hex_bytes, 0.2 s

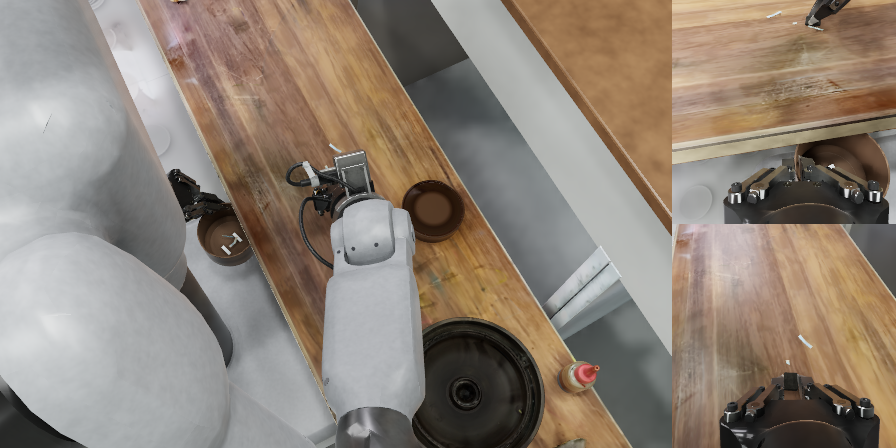R -7 982 479, -18 75 64, 96 0 27, 15. L -188 1043 455, 61 77 20, 30 1 -95, 5. Camera 995, 0 93 38, 100 0 0

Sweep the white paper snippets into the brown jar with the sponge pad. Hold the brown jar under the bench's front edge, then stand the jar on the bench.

7FD7327FE8218077D3E688098367FF800800800FFF
